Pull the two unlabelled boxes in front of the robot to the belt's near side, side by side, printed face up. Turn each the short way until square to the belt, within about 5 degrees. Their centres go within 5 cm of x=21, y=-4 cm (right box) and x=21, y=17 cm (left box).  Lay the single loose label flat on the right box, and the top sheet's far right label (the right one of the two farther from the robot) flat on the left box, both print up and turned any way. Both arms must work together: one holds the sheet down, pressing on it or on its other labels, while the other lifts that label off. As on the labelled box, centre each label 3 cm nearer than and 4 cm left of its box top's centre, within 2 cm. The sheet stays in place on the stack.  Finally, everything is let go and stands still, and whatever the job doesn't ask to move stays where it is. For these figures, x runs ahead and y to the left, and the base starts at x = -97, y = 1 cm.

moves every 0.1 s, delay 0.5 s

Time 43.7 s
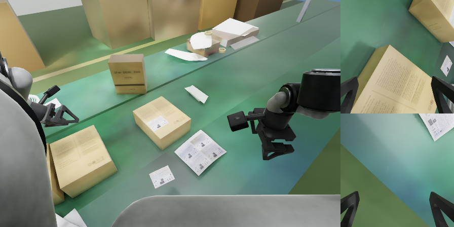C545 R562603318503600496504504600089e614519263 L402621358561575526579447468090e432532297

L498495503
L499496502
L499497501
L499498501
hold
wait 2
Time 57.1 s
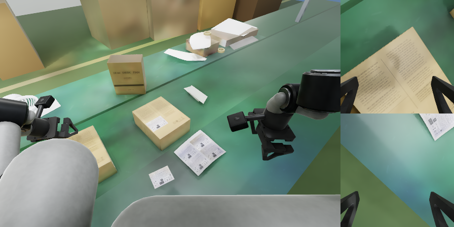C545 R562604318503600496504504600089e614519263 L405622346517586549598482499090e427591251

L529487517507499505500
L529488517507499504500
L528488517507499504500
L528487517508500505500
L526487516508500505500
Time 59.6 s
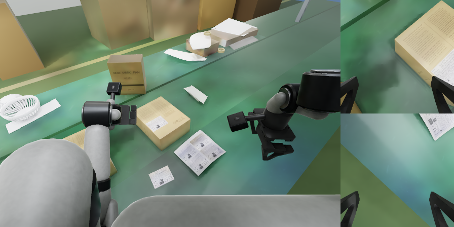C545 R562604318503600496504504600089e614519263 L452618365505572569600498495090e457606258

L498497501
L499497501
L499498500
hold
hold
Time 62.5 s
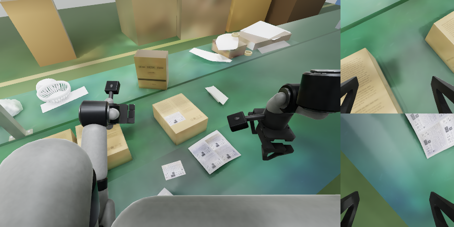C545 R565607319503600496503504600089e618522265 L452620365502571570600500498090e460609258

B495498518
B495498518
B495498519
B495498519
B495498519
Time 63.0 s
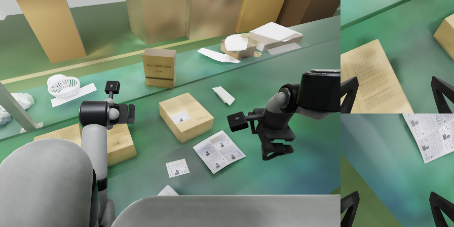C545 R565607319503600496502504600089e618522265 L451620365502571570600500498090e460609258

B495498519
B495498519
B495498519
B495498519
B495498519
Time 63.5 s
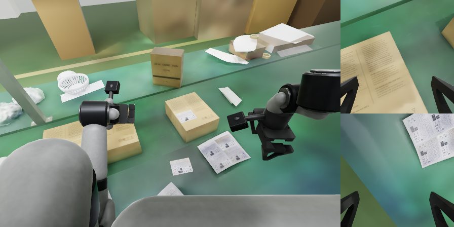C545 R563603320503600496503504600089e615519266 L450616366502571570600500498090e457606259

B495497519
B495497519
B495497519
B496497519
B496497518
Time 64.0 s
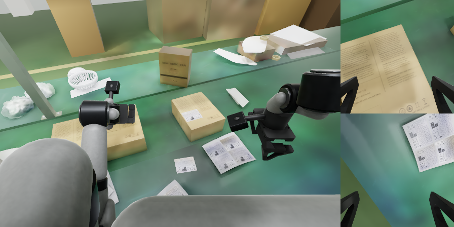C546 R560609319503600496503504600089e612525265 L447622366502571570600500497090e454611259

B496497518
B495497518
B495497519
B495497519
B495497519
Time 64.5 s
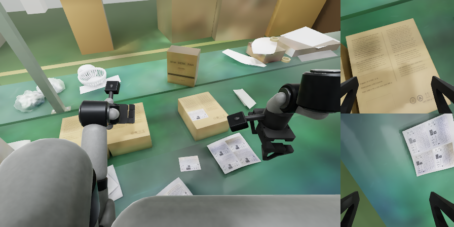C546 R562605317503600496504504600089e613520262 L449618365503571570600500496090e456607257

B495497519
B496497519
B496497519
B496497519
B495497519
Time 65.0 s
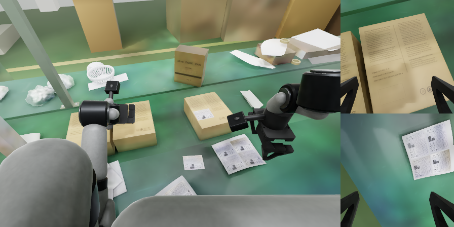C546 R563600322503600496502504600089e616516269 L449614367501571570600500499090e458603260

B495497518
B495497518
B495497518
B495497519
B495497519
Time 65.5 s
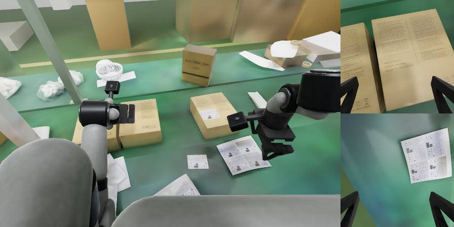C546 R563600322503600496502504600089e616516268 L450614368502571570600500498090e458603260

B497498513
B498498507
hold
hold
hold
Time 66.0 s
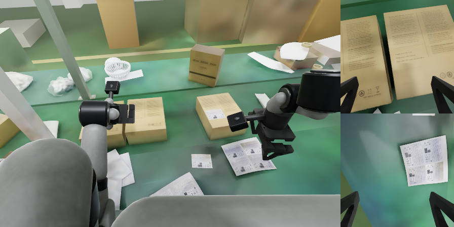C545 R564604320503600496503504600089e617520265 L451618366502571570600500498090e459607259

R495504495503495502491 L512502492497506500500
R490509489506489505491 L525505483495512500500
R492508487504491504495 L524504484496511499500
R495507490505492504491 L522507482495510499500
R491508492508489505491e497487486 L527508479494512500500
R493509488504492504495e495486490 L524506483495510500500
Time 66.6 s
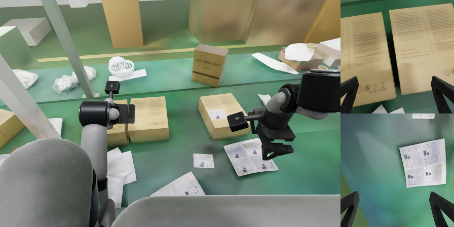C546 R562606317500600499499501600083e615520261 L453618364505572569600500492090e455607257

R495503497507492503490 L522506483495510499500
R489501502511488505490 L527507480494512499500
R491506491505491504495 L524506483495510499500
R493507490504492504491 L520506483496509501500
R489508490507489505490e496493494 L524505480495512501500
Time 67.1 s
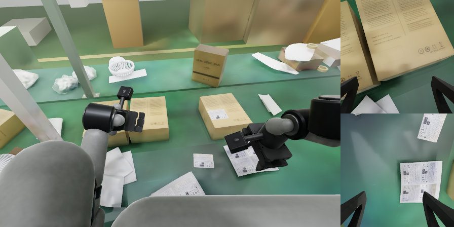C546 R559613309493600503485496599071e616518256 L464621357516577562597499475090e449605254

R492508488505492504494e495492497 L520504484496510500500
R494503497507491503490 L518502487497509501500
R489501502510488505491 L525504483496512501500
R492507492505491504495 L521503486497510500500
R493509490505492504491 L519502487497509500500
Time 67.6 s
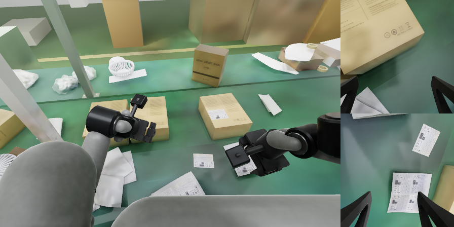C546 R553618304482597513467481593052e615516252 L478626347530582548589494456090e442602253

R490508491507489505490 L525503482495512500500
R492509489504491504494e497499506 L522503484496510500500e486484511
R491508491505491504490e497500508 L519503486496510500500e485482513
R488505494508488505491 L520506485496511501500
R490504496507490505495 L519504486496509500500
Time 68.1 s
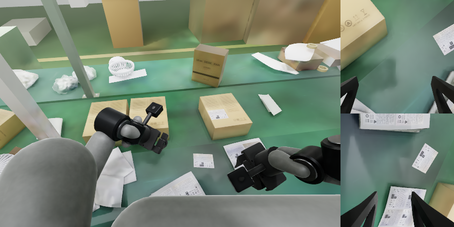C546 R549620304473594522455468583038e614516252 L487628340535585539582492443090e436598254

R491509489505491504490 L518504487496509500500
R488510488506489505490 L522506483496511501500e491480519
R489509488504491505495 L520505485496510500500e491479518
R487511489505490505494 L512506487498508501500
R483514488506488505494 L515510482498509501500
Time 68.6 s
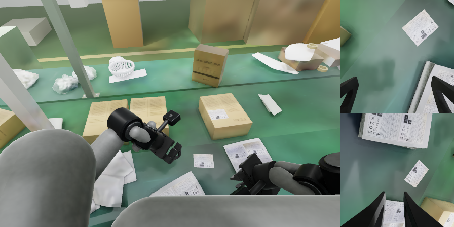C546 R545625298462589525445456571023e614518254 L501630331543587525569486429090e431591260

R485513486504490504500 L516510478497509500500
R484514489503494503496e502522510 L508511484498506500500e493483508
R484515494503496502500e501525510 L504510487500505500500e491481507
R484516493501497502500 L500512484500504502500
R491509496 L499507493
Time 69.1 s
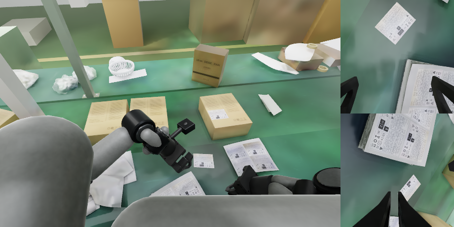C546 R538632293449582525437444554004e614525260 L512635319546588510554481418090e429585266

R492506500 L501506493500501500500
R492505503 L501507493501501500500e496490503
R492505501 L500509489499502501500e496489503
R494504500e501510500 L497505495
R495504502e501509499 L499502500
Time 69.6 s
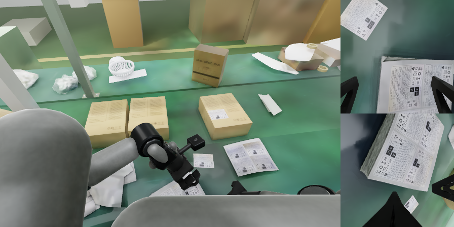C546 R532639288446581524435442549000e613534266 L515639313547588505548480415090e427581267

R496504500 L500503497501501500500
R497503499 L500503496e497493502
R497502501 L499503495
R497503501 L498503498500501501500
R498503502 L499502499
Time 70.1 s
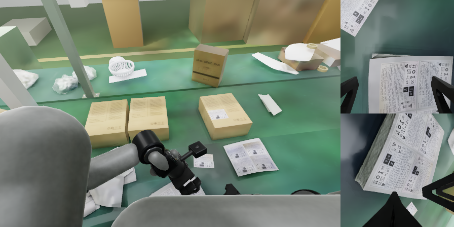C546 R529641289444579525436440547000e613538268 L515642309547588504546479414090e426579268

R499501502
R500499503
R501499503
R501499503
R501499503
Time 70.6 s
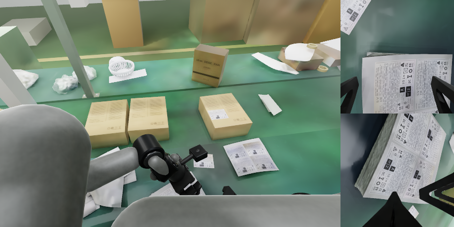C546 R527643287444579524436440548000e613541268 L515644307547588504545480413090e425578268

R501499503
hold
hold
hold
hold
R497507500 L499502500
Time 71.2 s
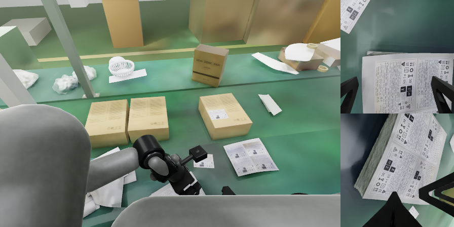C546 R527643288445580525436440548000e612542269 L515644307547588504545480413090e425578268

R494513500500499500500 L498503500
R493512498 L498503499
R494509497 L498503499
R496508499 L497504499
R496507499 L497504499
R498505498 L497504499
R499504497 L497505499500499500500e498493502
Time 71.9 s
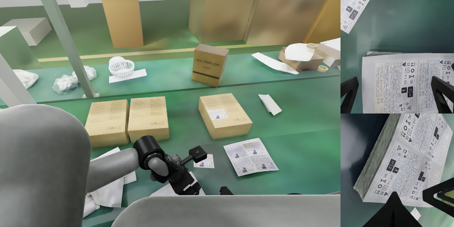C546 R526647289445580524435441547000e612545270 L515645307547588504545480413090e425578268

R500504497 L497504499e498492503
R502504497 L495503501
R503505497 L496502503
R504506496 L496503502
R504506497 L497502501
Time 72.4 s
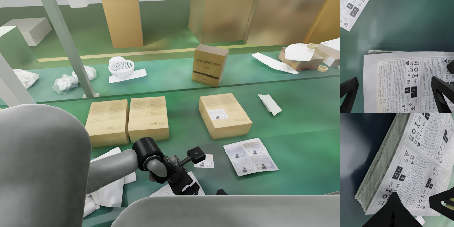C546 R526651289445580525435440547000e611549271 L515648306548588503544479413090e425577268

R504506496 L498501501
R504505496
R504505496
R504505496
R504505496
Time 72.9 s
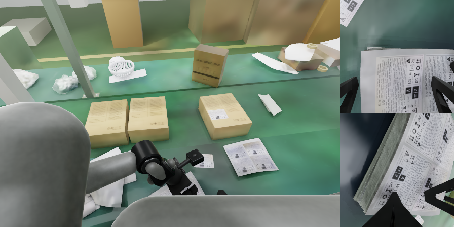C546 R526651289444579525436439546000e610549271 L513650307547588504545480413090e424576268

R504505496
R504505496
R504505496
R504505496
R504505496
R504505496
R504505496
R504505496 L500501500
R504505496 L500503500
R504505496 L500504500
R504505496 L501504499
R504505496 L501504498499499499500
R504505496 L501504497
R504505496 L501503497
R504505496 L501502497
R504505496 L499501499
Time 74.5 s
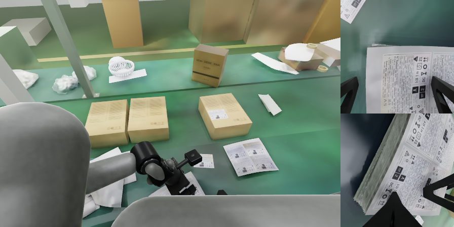C546 R526651289444579525436439546000e610549271 L512652308546589505546481413090e424576268

R504505496 L497501502
R504505496 L496500504501500501500
R504505496 L496498506503500502500
R504505496 L497496507506500504495
R504505496 L496494508508500505495
